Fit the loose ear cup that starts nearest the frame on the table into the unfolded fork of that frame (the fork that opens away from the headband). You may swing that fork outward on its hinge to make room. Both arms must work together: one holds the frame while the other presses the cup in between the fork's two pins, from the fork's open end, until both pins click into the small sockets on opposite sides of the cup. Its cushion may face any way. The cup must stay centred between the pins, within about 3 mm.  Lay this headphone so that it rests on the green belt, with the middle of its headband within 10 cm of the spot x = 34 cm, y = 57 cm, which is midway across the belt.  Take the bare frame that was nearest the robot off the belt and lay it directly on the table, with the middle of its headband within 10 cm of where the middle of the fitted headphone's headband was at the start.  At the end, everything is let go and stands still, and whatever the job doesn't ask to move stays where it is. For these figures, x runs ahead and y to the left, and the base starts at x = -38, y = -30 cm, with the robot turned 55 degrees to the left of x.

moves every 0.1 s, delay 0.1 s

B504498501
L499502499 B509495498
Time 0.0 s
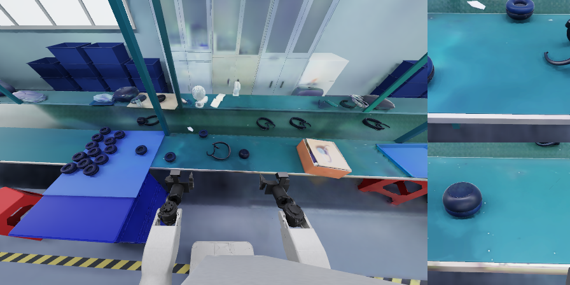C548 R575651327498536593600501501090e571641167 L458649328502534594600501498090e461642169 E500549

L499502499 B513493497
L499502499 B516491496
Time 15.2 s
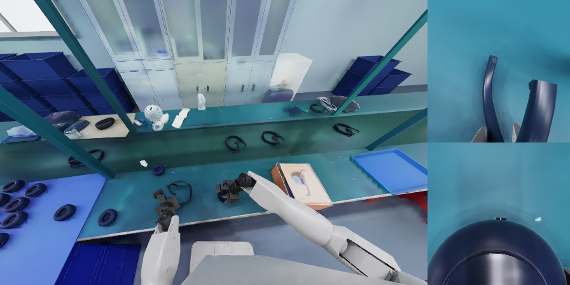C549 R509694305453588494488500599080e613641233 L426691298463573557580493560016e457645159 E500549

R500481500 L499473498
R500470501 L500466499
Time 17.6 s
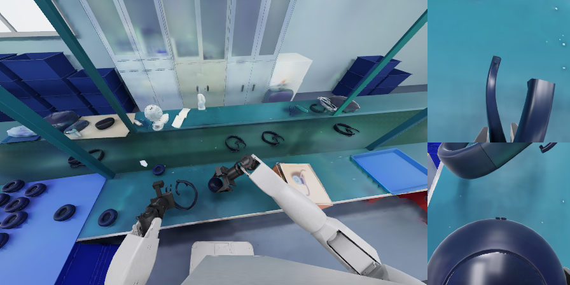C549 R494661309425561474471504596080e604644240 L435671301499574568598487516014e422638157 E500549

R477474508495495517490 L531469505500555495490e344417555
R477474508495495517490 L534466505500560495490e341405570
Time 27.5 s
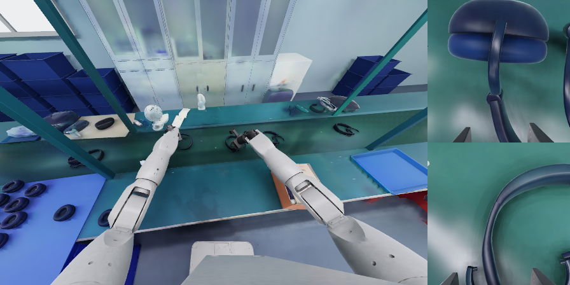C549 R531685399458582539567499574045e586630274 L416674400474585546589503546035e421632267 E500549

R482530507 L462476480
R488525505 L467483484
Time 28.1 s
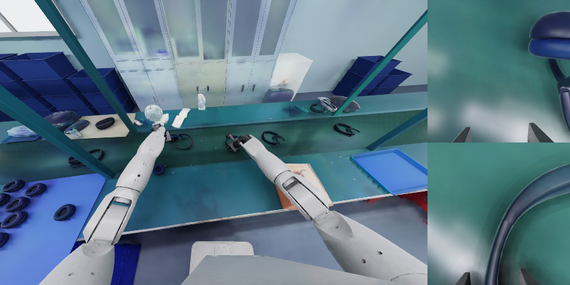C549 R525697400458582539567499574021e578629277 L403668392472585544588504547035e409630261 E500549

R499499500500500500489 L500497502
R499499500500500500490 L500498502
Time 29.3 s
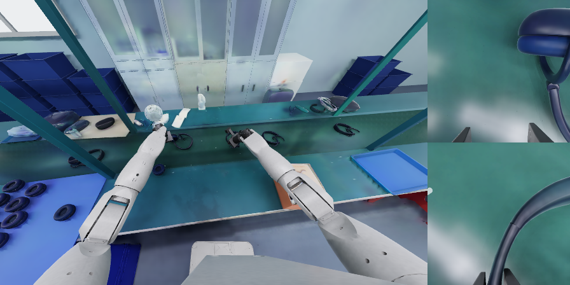C549 R524684401458582539567499574011e582629277 L404667393473585545588503547035e407629261 E500549

R502501500 L502504499
R502501500 L504504499
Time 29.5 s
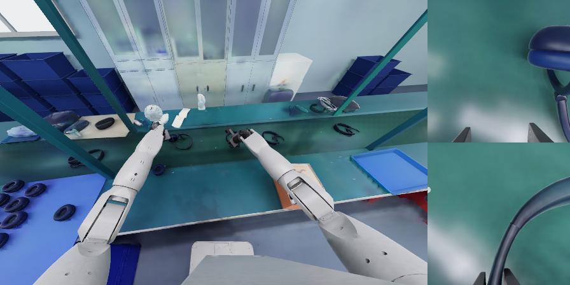C549 R524684401458582539567499574011e582629277 L402666393472585545588504548035e406628261 E500549

R502501500 L501501499
hold
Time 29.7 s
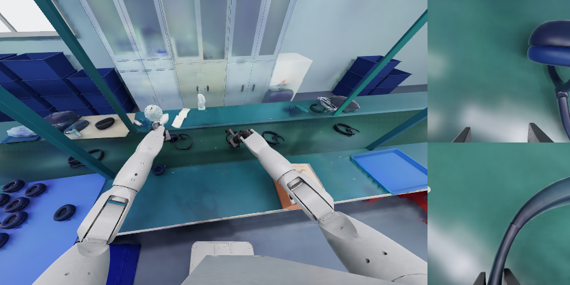C549 R524684401458582539567499574011e582629277 L402667393472585545588504547035e406628261 E500549

hold
hold
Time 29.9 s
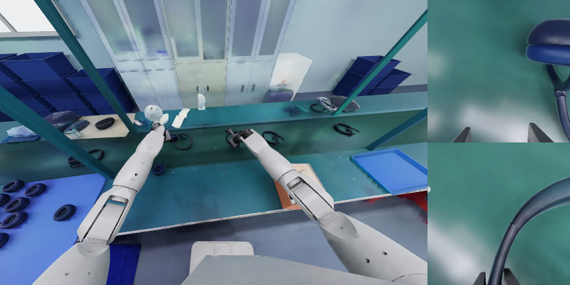C549 R524684401458582539567499574011e582629277 L403667393473585545588503547035e406628261 E500549

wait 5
R495499488500496500490
R489499475500493500490
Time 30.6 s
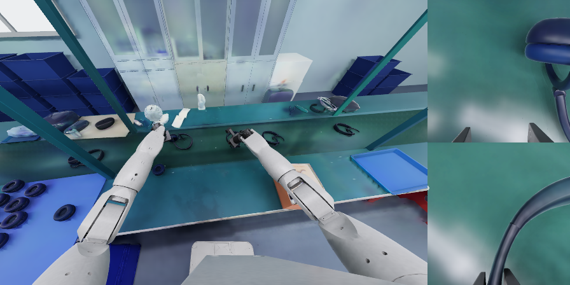C549 R524684400457582539567499575011e583629276 L403667393473585545588503547035e406628261 E500549

R482498457501489499490
R478503443500486499490
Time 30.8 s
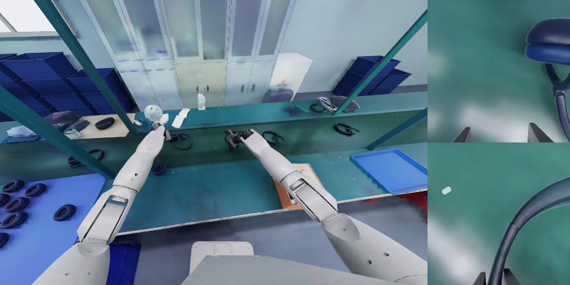C549 R520681394454581537561498579011e587631273 L403667393473585545588503547035e406628261 E500549

R475505433499484499490
R476504435500484499490
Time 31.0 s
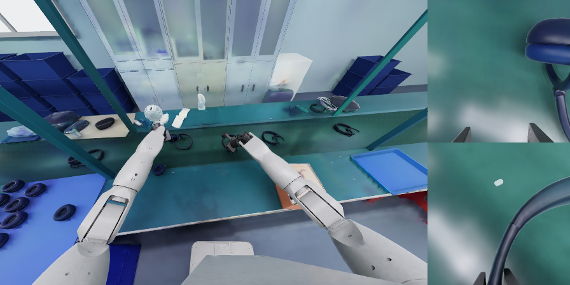C549 R513682380450582530551499586011e591633268 L403667393473585545588503547035e406628261 E500549

R476500437500484499490
R476499438501485500490
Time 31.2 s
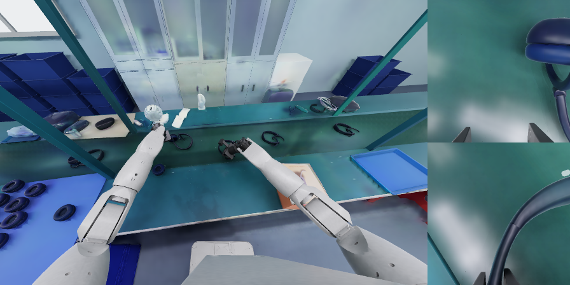C549 R509683369449582525543500590011e595635264 L403667393473585545588503547035e406628261 E500549

R475497439501485500490
R475500437501485500490
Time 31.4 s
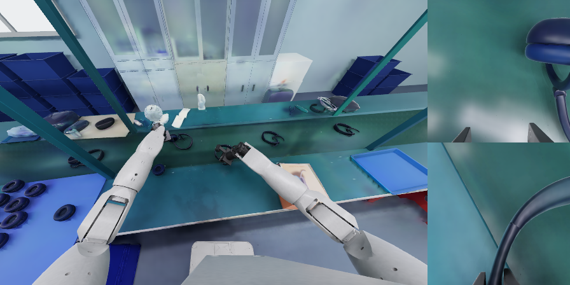C549 R504682358446582520534500594011e598636260 L403667393473585545588503547035e406628261 E500549

R474502436500485500490
R473502436500485500490
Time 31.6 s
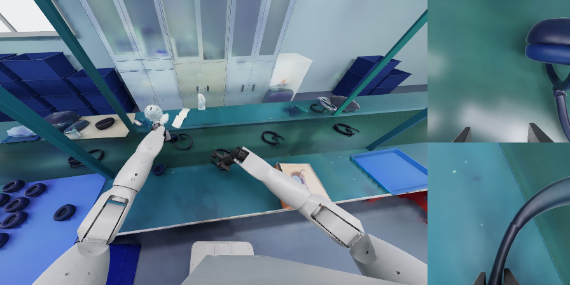C549 R499682346444582514524499597011e601637257 L403667393473585545588503547035e406628261 E500549

R472503436501486500490
R472501437501486500490
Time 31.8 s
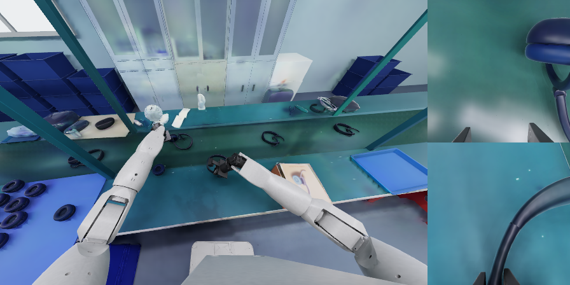C549 R493683333444582508514500599011e603638254 L403667393473585545588503547035e406628261 E500549

R472502436500486500490
R473502437500486500490
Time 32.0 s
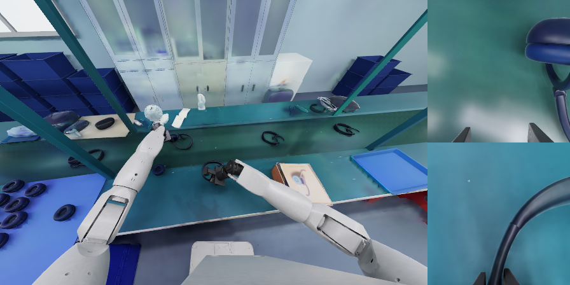C549 R486684316443582501501500600011e604639251 L403667393473585545588503547035e406628261 E500549

R474504443501488501490e495509485
R476506448501489501490e492510485
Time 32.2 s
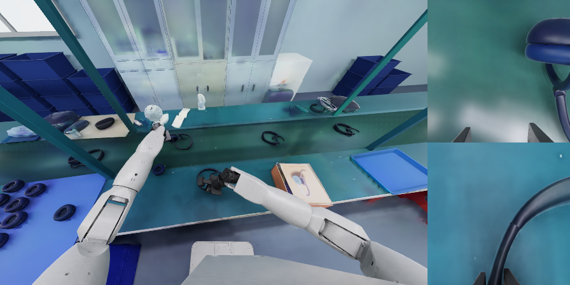C549 R481685304444583495492500600011e604640248 L403667393473585545588503547035e406628261 E500549

R484516468501493501490
R488524481500496501490
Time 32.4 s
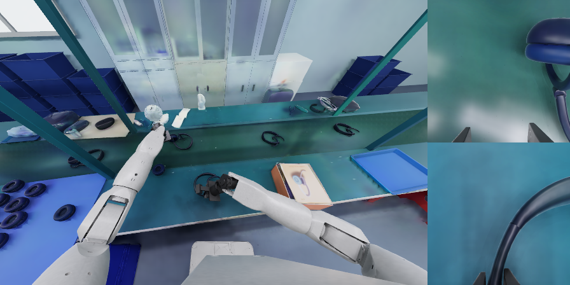C549 R478688297444582493486499599011e603642246 L403667393473585545588503547035e406628261 E500549

R495522496
R499518502
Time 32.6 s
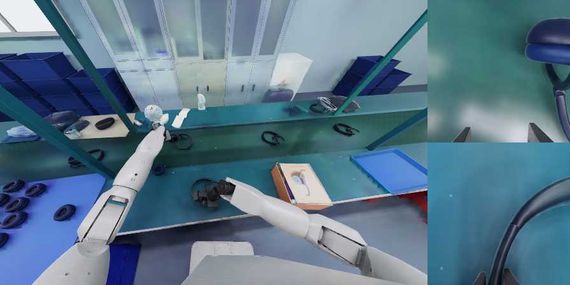C549 R478694295444583491486501599011e602643244 L403667393473585545588503547035e406628261 E500549

R497506503501500500524
R496500501501500501524
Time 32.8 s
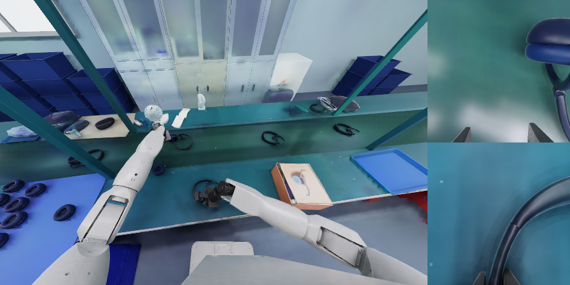C549 R478695295444583492486500599014e602643244 L403667393473585545588503547035e406628261 E500549

R496499500501500501520
R497500500
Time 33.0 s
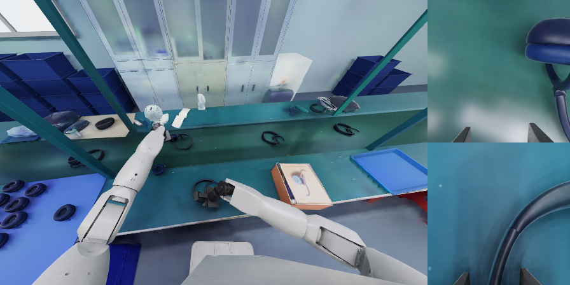C549 R478695296444582492486500599033e601643244 L403667393473585545588503547035e406628261 E500549

R498500500
R498500500
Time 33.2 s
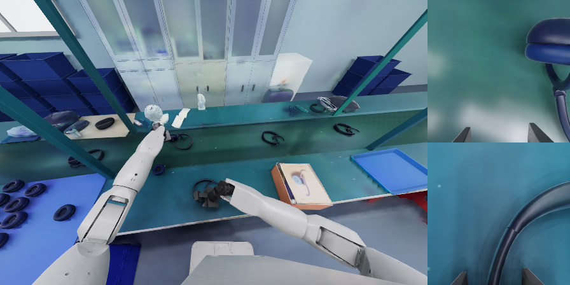C549 R478695296444582492486500599034e601643244 L403667393473585545588503547035e406628261 E500549

R498500500
hold
hold
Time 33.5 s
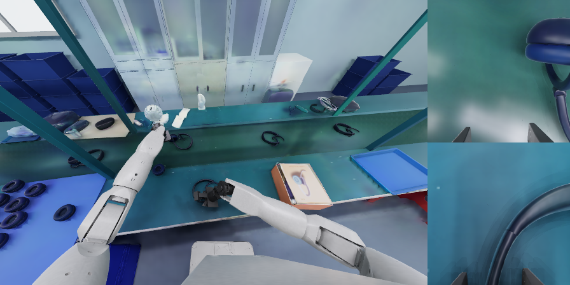C549 R477695296444582492486499599034e601643244 L403667393473585545588503547035e406628261 E500549

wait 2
R504487501
R508474501
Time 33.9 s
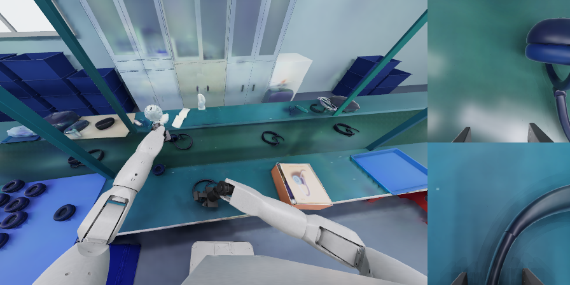C549 R477694296443582493486499599034e601643244 L403667393473585545588503547035e406628261 E500549

R513459501
R519454505
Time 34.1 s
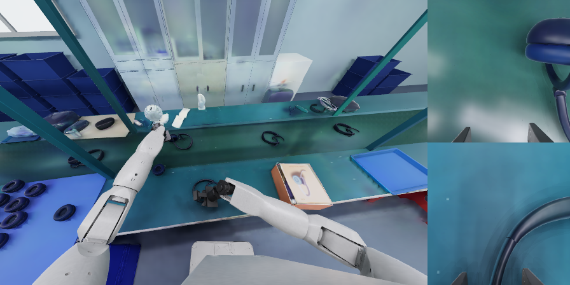C549 R478686295443582492485499599034e603642245 L403667393473585545588503547035e406628261 E500549

R517462505
R512473503
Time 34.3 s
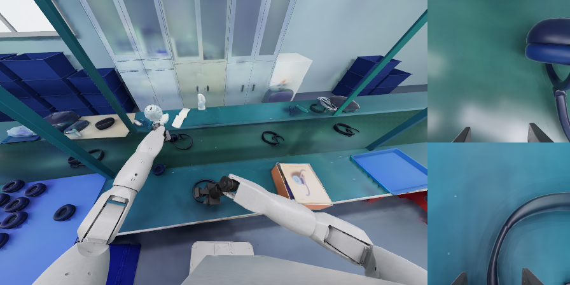C549 R480679296443582493486498599034e606640246 L403667393473585545588503547035e406628261 E500549

R507489499
R504498497
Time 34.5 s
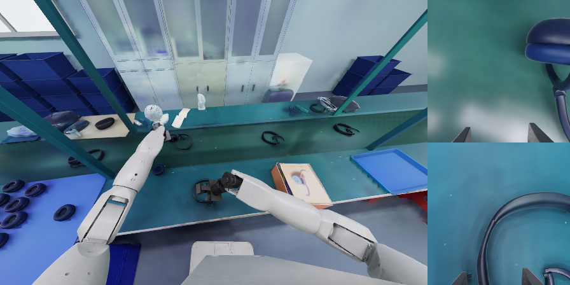C549 R482674298443582495486497599034e608638248 L403667393473585545588503547035e406628261 E500549

R503502497
R502502497
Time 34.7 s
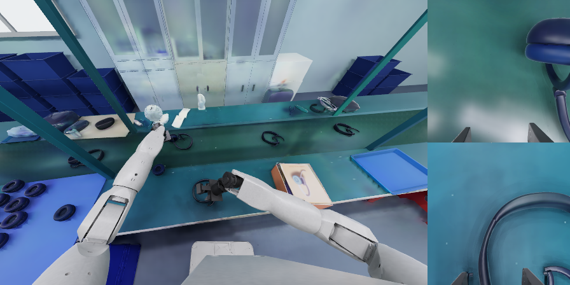C549 R482673298443582494486497599034e608638248 L403667393473585545588503547035e406628261 E500549

R502502497
R502501498
R502501499
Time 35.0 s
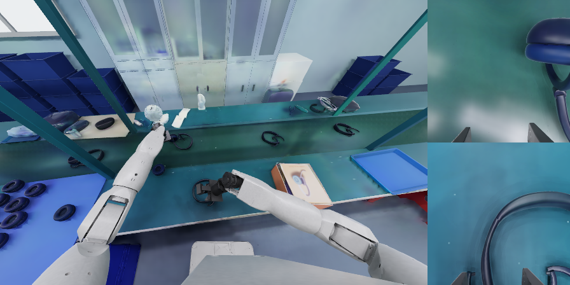C549 R482674297443582494486498599034e608638248 L403667393473585545588503547035e406628261 E500549

hold
hold
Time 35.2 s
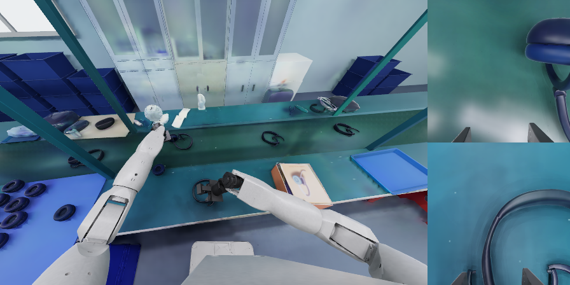C549 R483674297443582494486498599034e608638248 L403667393473585545588503547035e406628261 E500549

hold
hold
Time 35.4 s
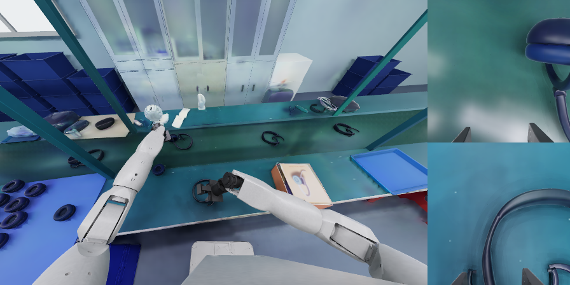C549 R483674297443582494486498599034e608638248 L403667393473585545588503547035e406628261 E500549

hold
hold
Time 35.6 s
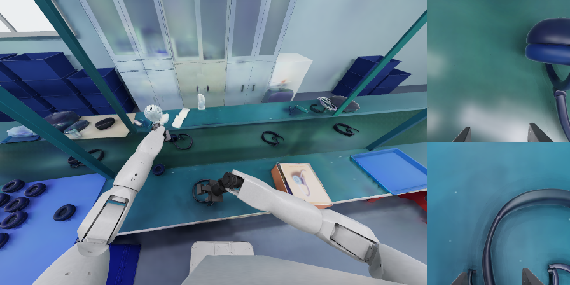C549 R483674297443582494486498599034e608638248 L403667393473585545588503547035e406628261 E500549

hold
hold
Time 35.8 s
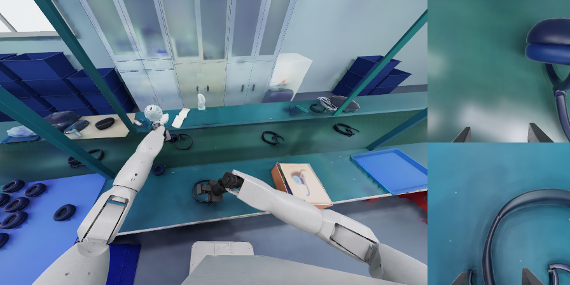C549 R483674297443582494486498599034e608638248 L403667393473585545588503547035e406628261 E500549

hold
hold
